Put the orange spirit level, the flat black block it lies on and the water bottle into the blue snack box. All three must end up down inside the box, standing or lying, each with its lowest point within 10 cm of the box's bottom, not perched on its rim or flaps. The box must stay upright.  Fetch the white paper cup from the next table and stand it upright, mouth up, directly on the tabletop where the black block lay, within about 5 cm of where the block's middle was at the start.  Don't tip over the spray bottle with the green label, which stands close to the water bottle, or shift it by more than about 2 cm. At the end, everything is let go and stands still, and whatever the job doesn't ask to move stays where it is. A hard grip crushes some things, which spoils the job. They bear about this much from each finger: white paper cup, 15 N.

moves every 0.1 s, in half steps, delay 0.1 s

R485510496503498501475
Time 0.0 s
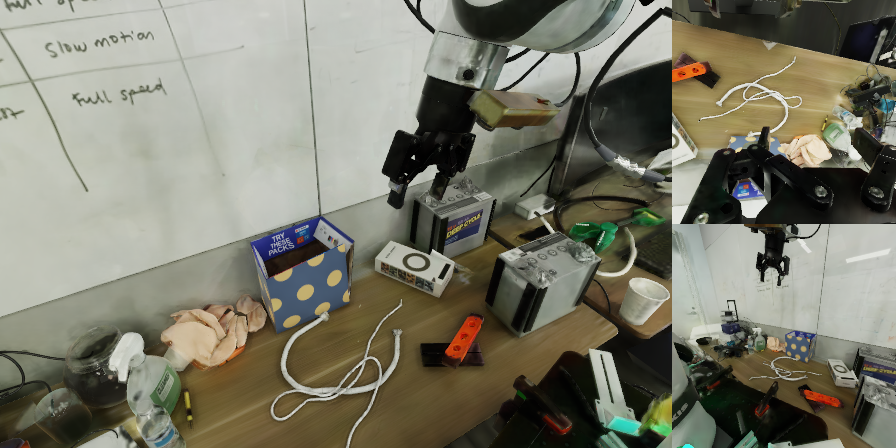C537 R524580365476597489424474441088e611502276

R471520494504496503475
R433546486509492505479
R404568480512488507488
R375586472514484511500
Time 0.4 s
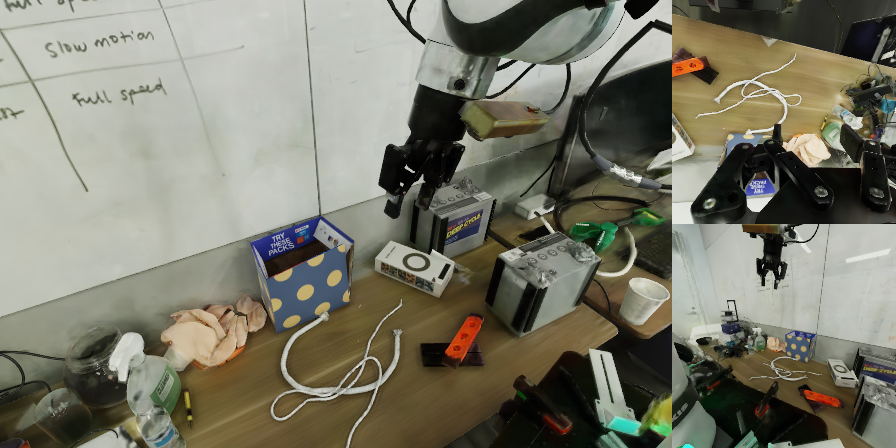C537 R519583364476597491425476438065e610502277

R362596467514484511500
R358600469517482512500
R356600470517482512500
R355600472517482512500
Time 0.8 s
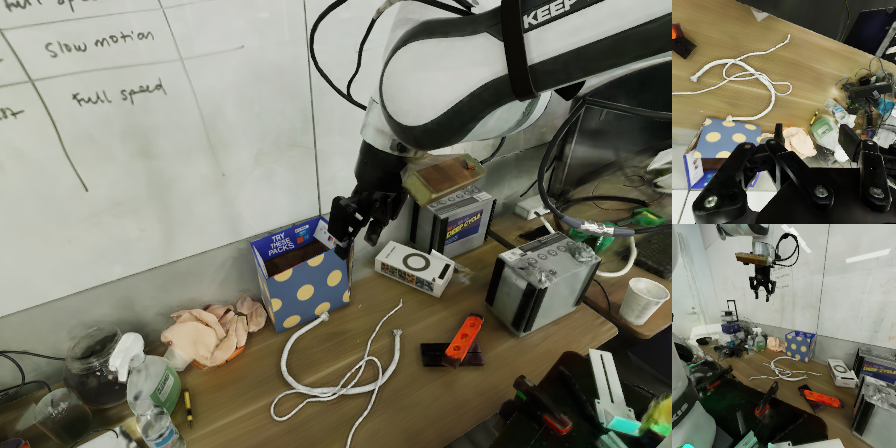C537 R500597359472596498432479430063e603500283

R355600472515482513500
R354600473515482513500
R352600474515482513500
R348600476515482513500
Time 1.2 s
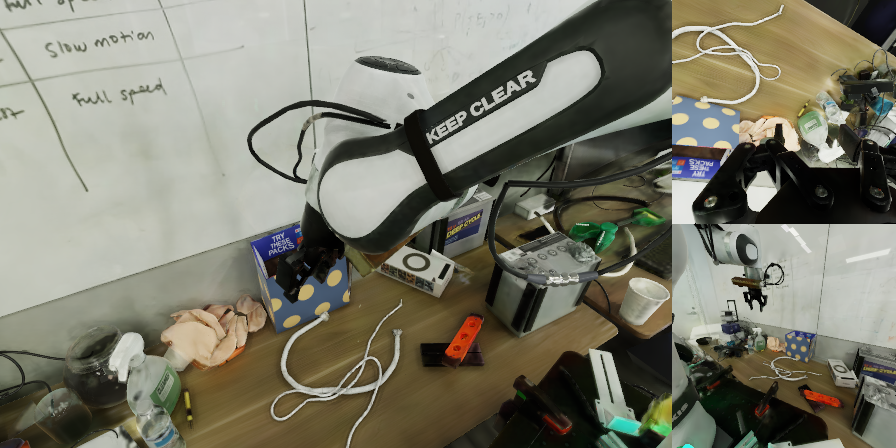C537 R480612354467594504440483422063e589500292

R344598480517482512500
R342598481517482512500
R338600483519482511500
R337602481517484512500
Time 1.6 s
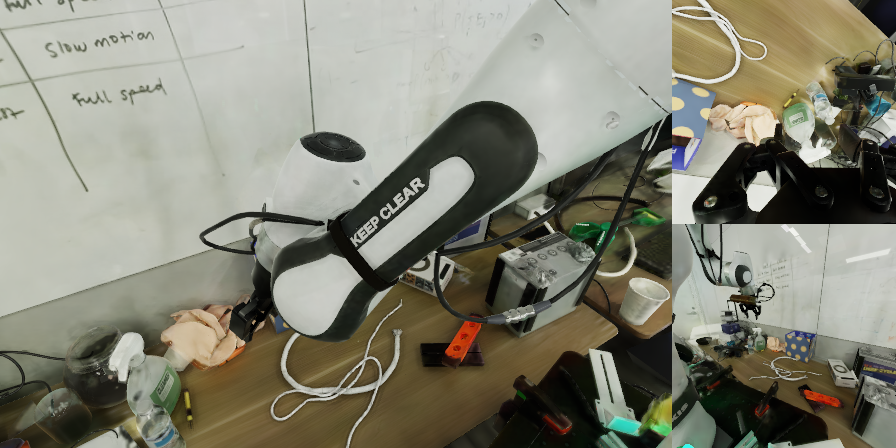C537 R460627349461592509449487415063e571505302

R336602482517484512500
R335604485519484511500
R334604487519484511500
R336600488520484513500
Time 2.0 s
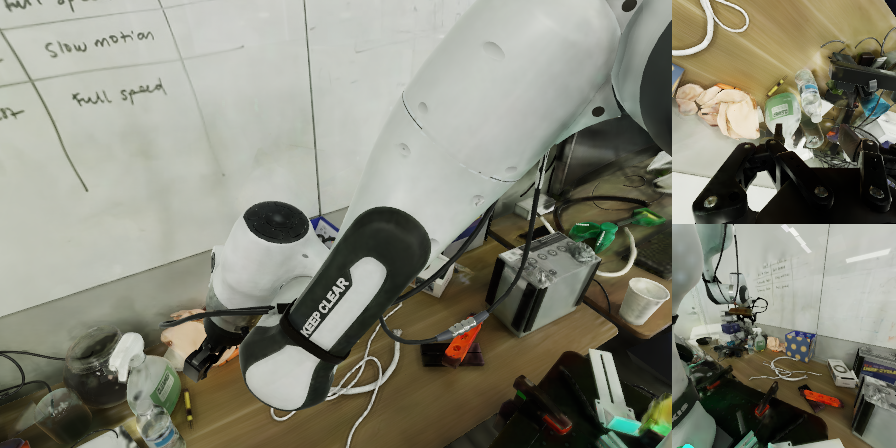C537 R439642344456589513458492410063e551516308

R341596488520484513500
R369576495519486511500
R391558500515490508500
R426530507510494506500
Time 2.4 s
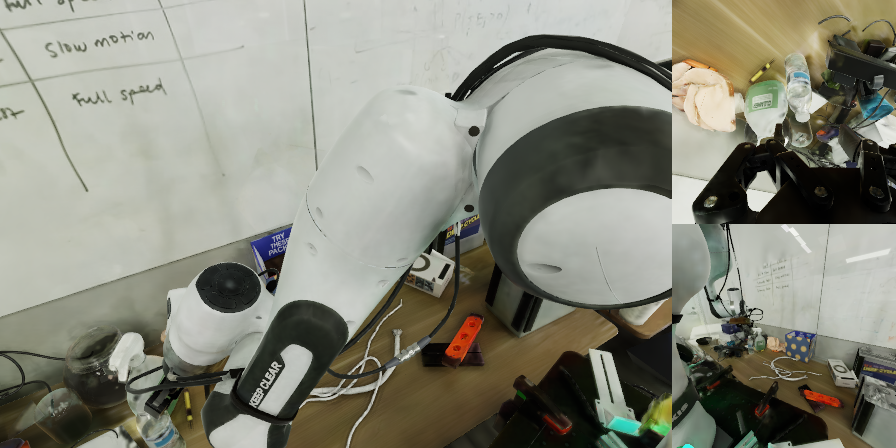C537 R421656340451586515466497406063e534530306

R450508511507498505500
R469496513504500505500
R479490512504500505500
R484492508
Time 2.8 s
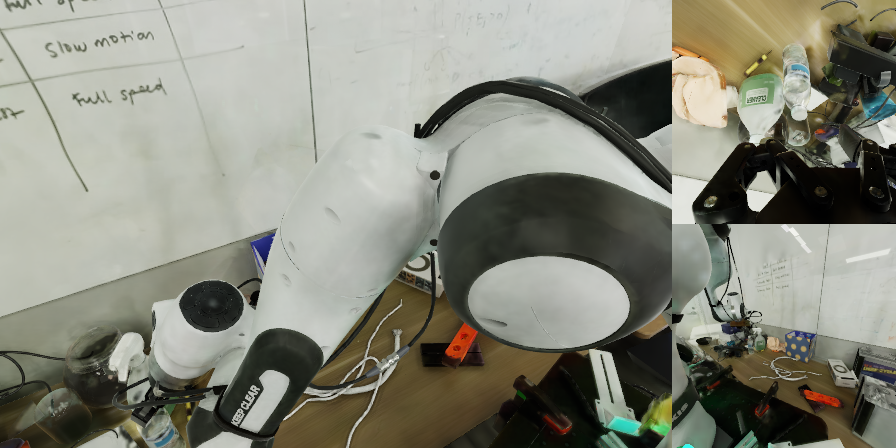C537 R415659340450585517467499406063e529536305

R485494505
R488496503
R492500502
R496500500
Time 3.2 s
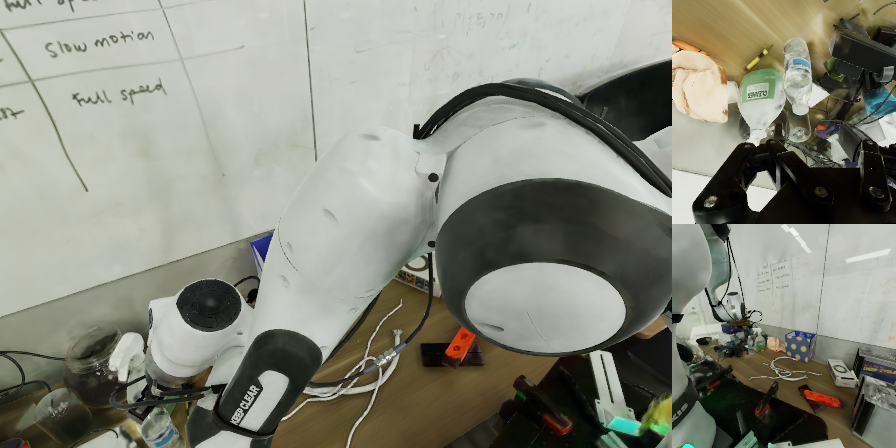C537 R414658341449584518467500405063e529536305

hold
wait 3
R493512503
R485522505
R466552512
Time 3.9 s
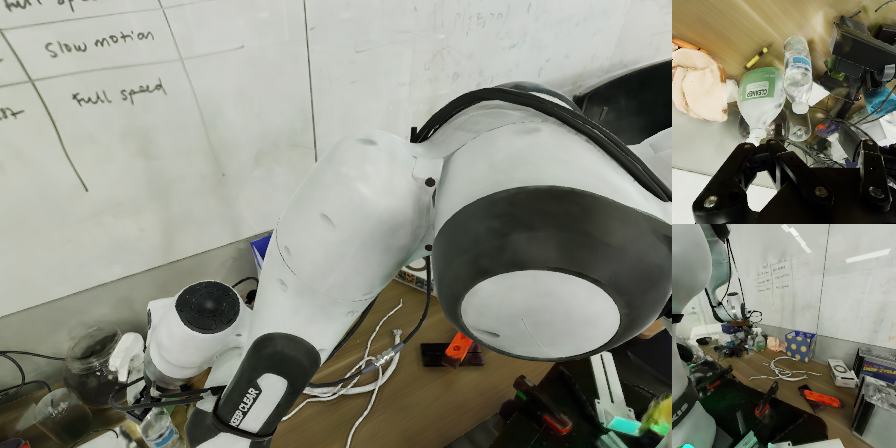C537 R413658341448584518467500406063e528538305

R451576517
R438596523
R429606528
R431598527
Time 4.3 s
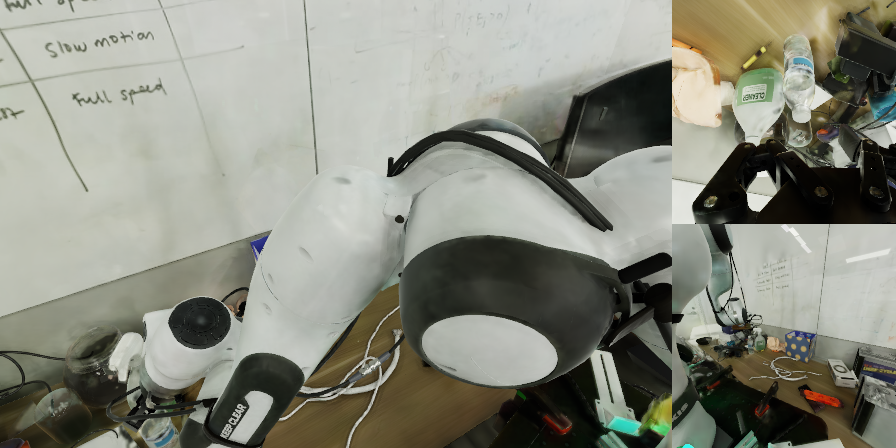C537 R408668342448584518468501405063e523546306

R436586524
R449562518
R460542515
R474522510
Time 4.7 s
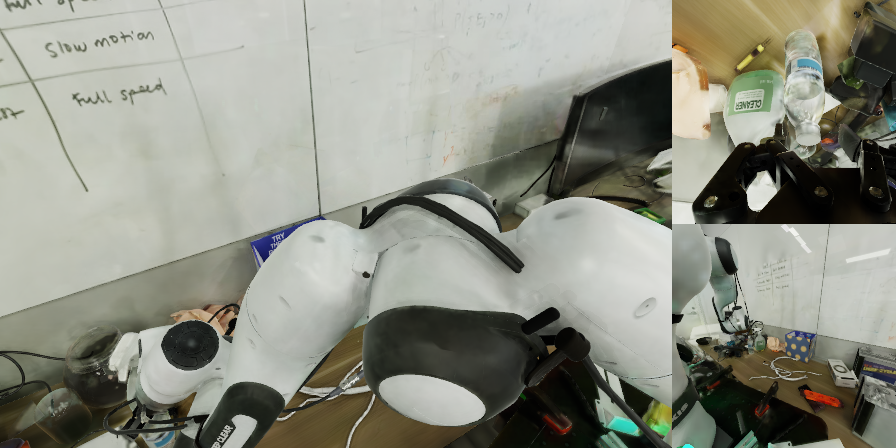C537 R401680345448583519468502405063e518560308

R484510508
R492504506495502498500
R495502504494502496500
R500504504494502496460
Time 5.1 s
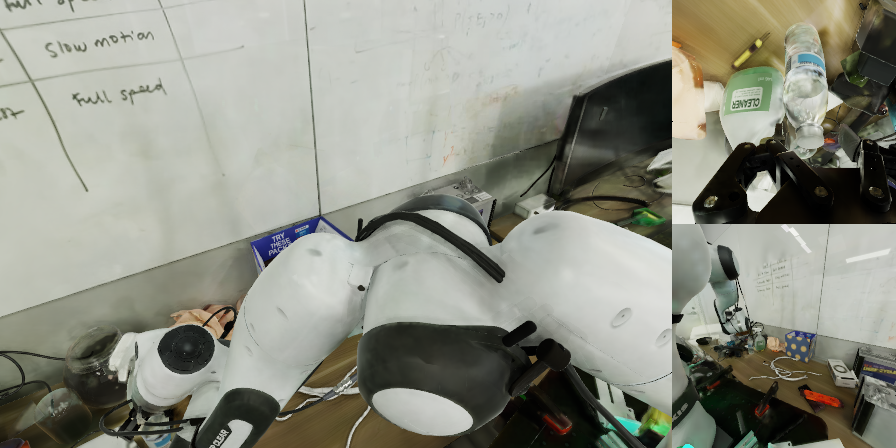C537 R398682345447583519468502405063e517564308

R500502504496502497460
R501502502497500499460
R502502499499498498460
R501502497499498498460
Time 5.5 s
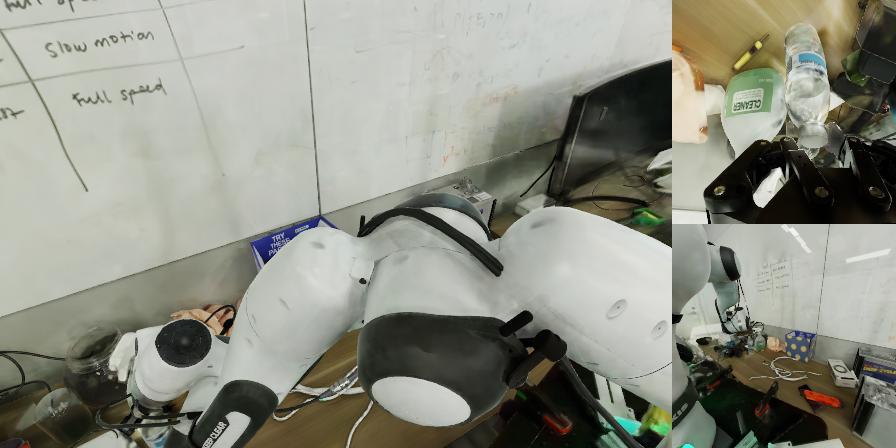C537 R398682346448584518467500406036e518564310

R502502499502498499469
R502502499500500500471
R502502499500500500471
R502502499500500500471
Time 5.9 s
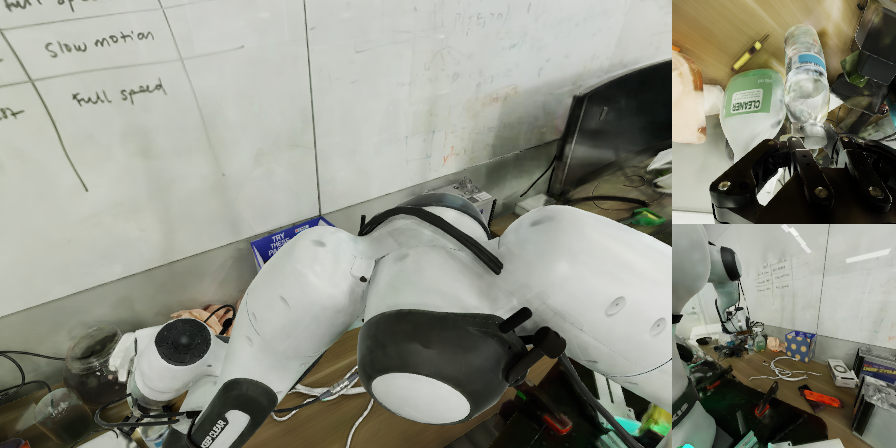C537 R398682346448584517468500405029e518564310

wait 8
R504486498
R505470497
R514428497
R521386498
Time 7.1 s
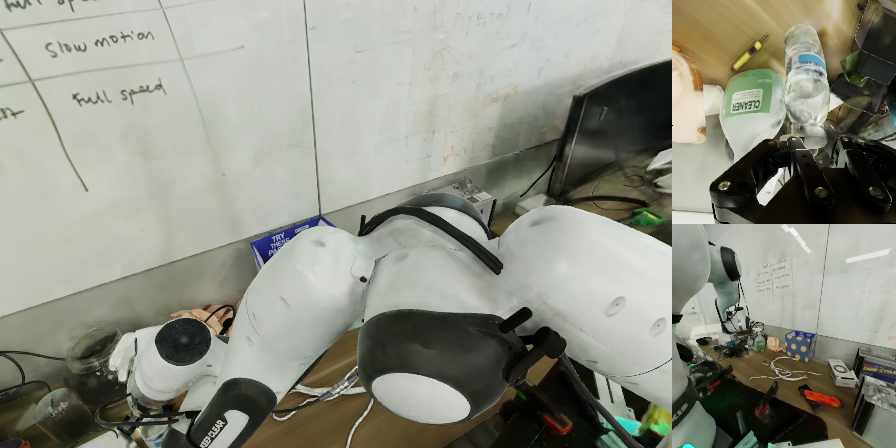C537 R398681346448584517468500405029e518563310

R540342505
R558316510
R579308517
R595310523499502494490
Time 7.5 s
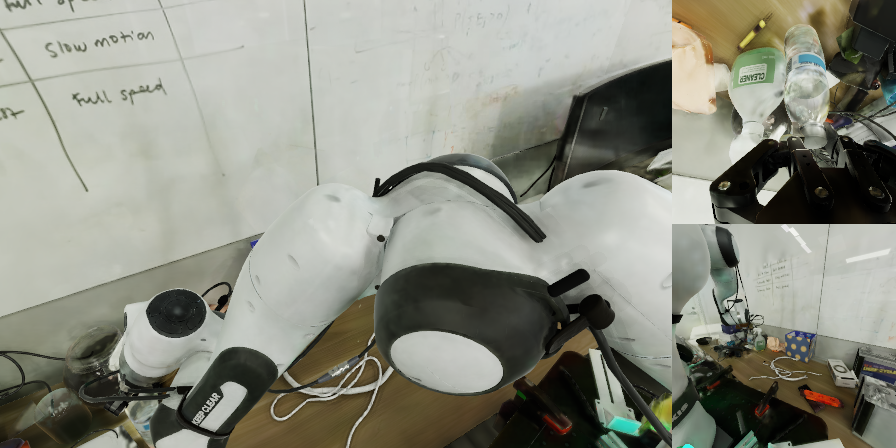C537 R398663348446582518467500405029e522551310

R610328540497508493490
R619348553497512493490
R631378577497522495490
R636400596497528495490
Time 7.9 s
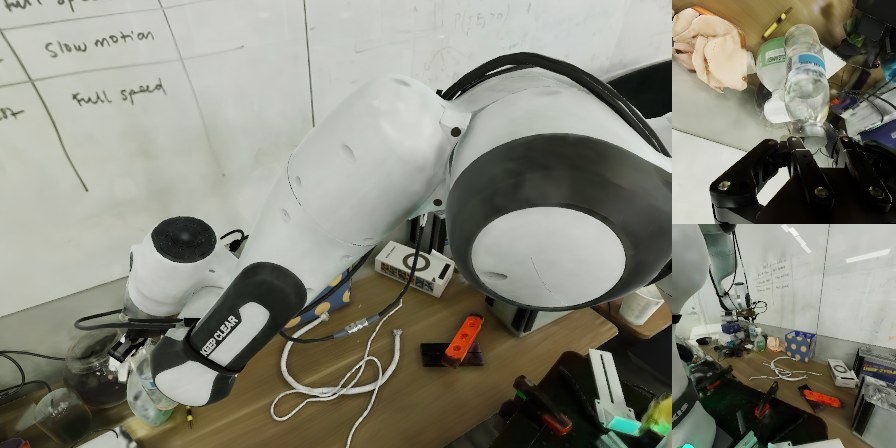C537 R408639356448583521463500407029e533532310

R640414610498534496490
R638420615496538497490
R635418617495540498490
R632418616496540500490
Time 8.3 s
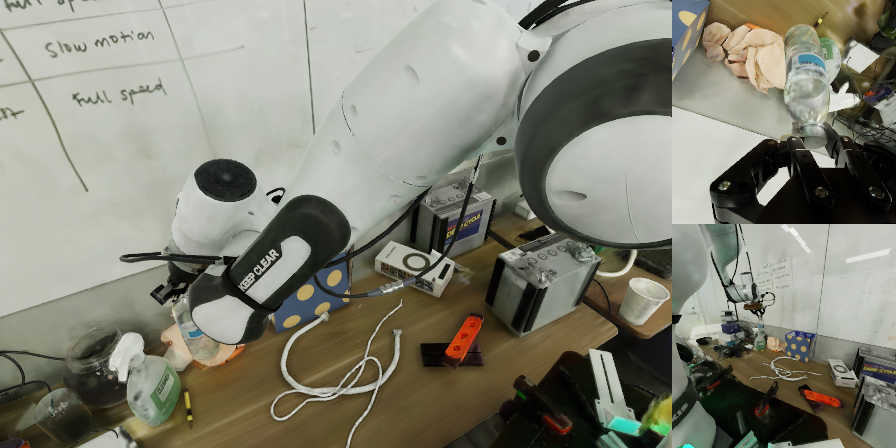C537 R425628375453583530449502414029e543522310

R628422616494542501490
R625430619494542501490
R620448624496540500490
R617464630496540502490
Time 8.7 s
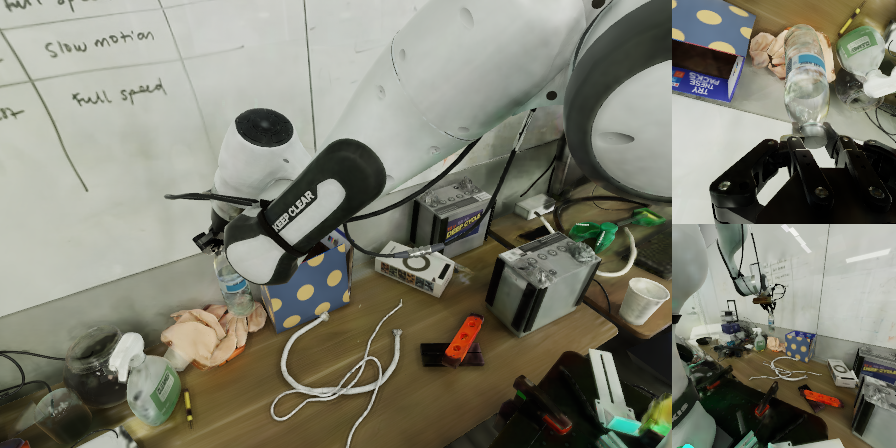C537 R443617398461584538432501427029e551516312

R613476636496540502490
R608484641496540502490
R602484646496540502490
R594482652499540503490
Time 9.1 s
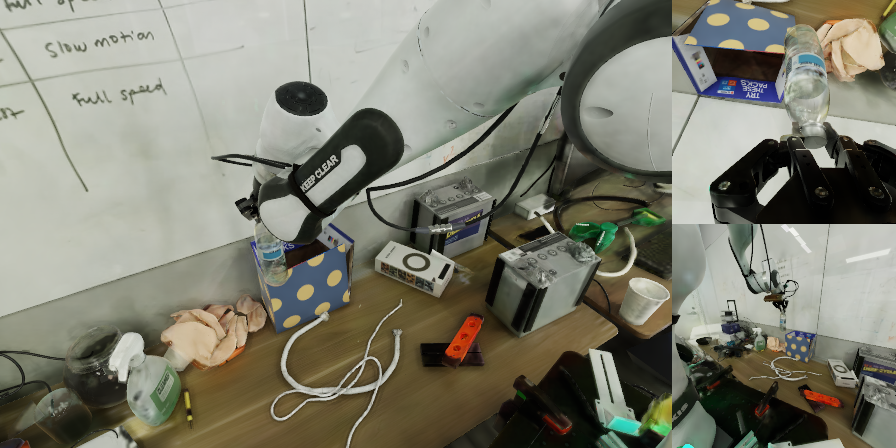C537 R461615419469584544419501441029e554516316

R587484651499540503490
R581488652499538503490
R562490623501532502490
R545490601501526502490
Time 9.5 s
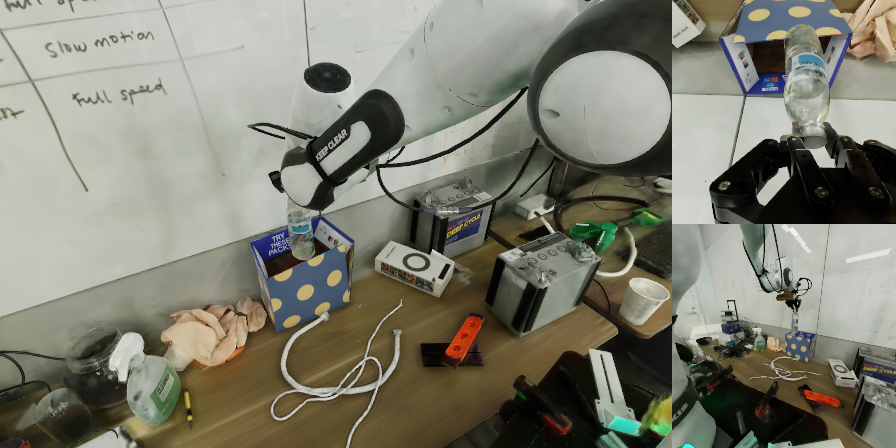C537 R473614437475584548411500454029e554518321

R521492561501518502490
R506492535499512503490
R501490520499508503490
R500488513499506503490
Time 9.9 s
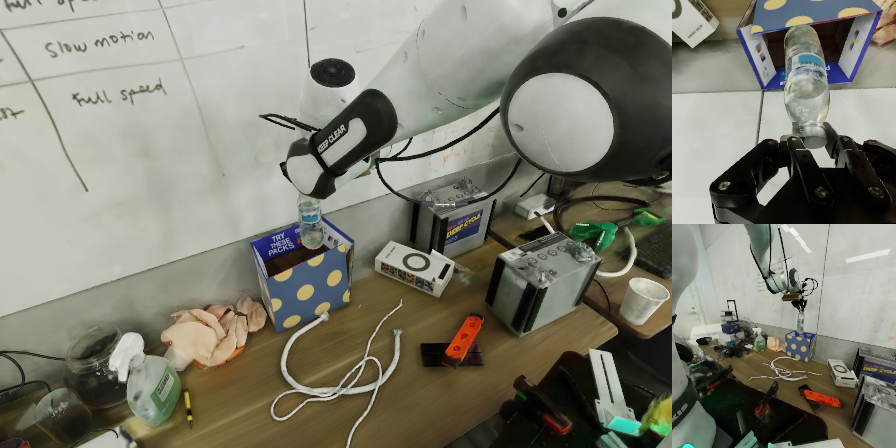C537 R477615446479584550408501460029e553521324

R502486513498506501490
R503488512498506501490
R503488512
R504494509
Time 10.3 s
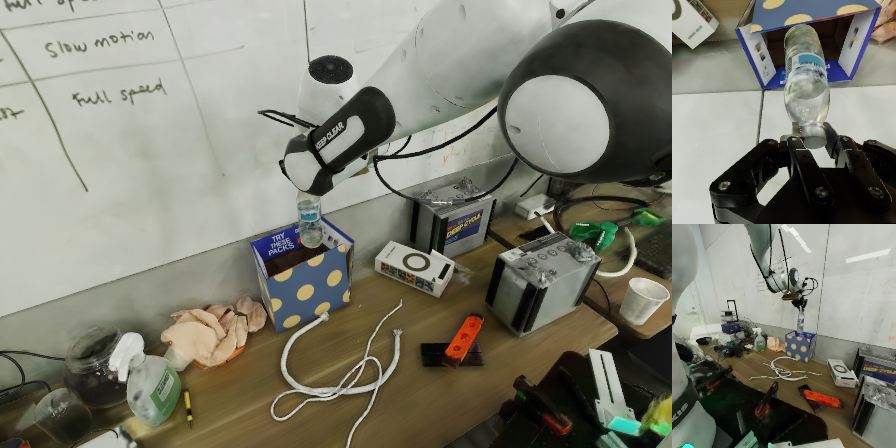C537 R477614447479584550408500462029e552521325

R502498504
hold
hold
hold
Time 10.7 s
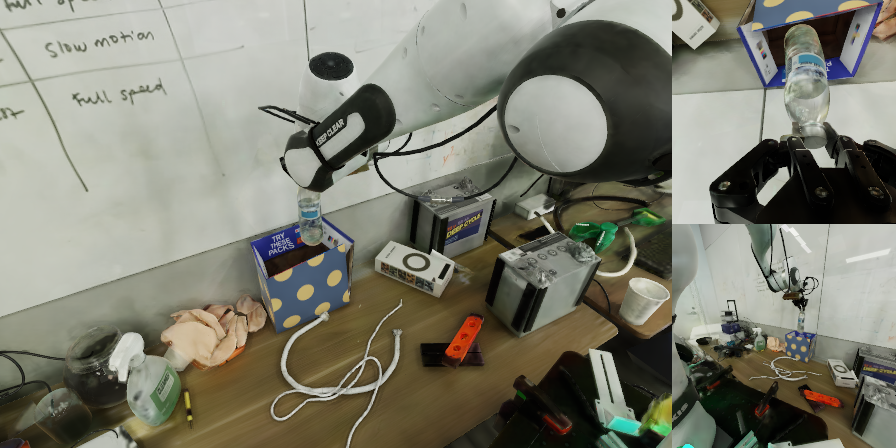C537 R477613448479584550407499463029e553521325

hold
hold
hold
hold
hold
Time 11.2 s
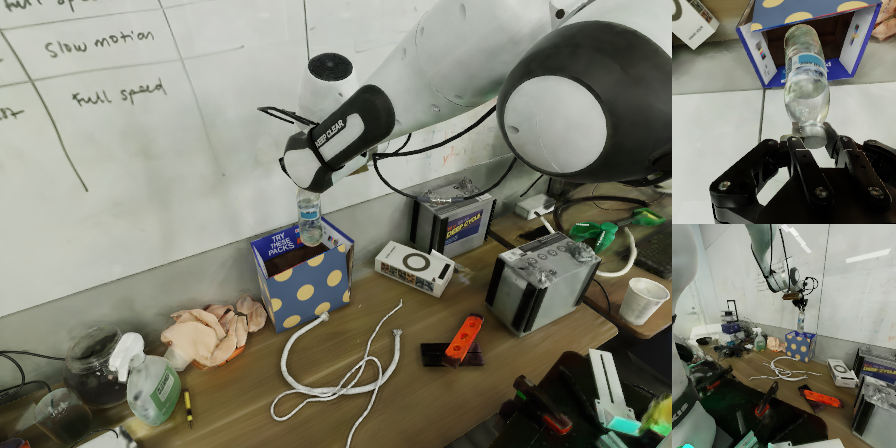C537 R477613447479584550407499463029e552521325

hold
hold
hold
R497502512
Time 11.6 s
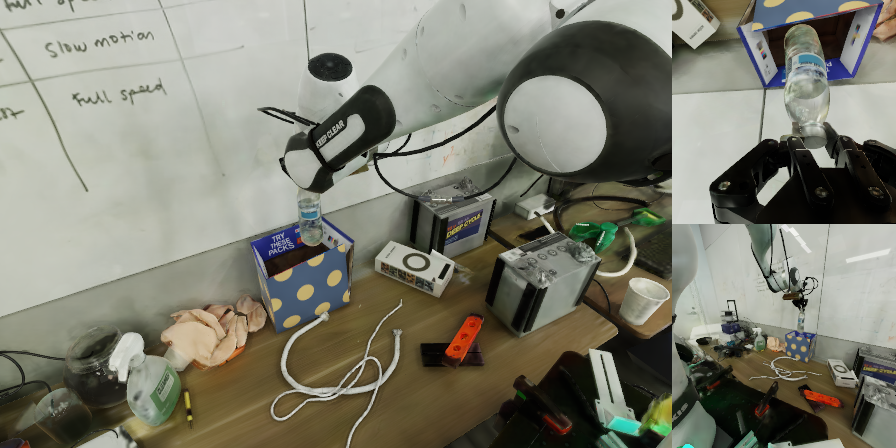C537 R477613448480584550407500463029e552522325

R494504525500502500490
R489512559502504499490
R480522587502506499490
R474544602501506502490
R468564607501506502490
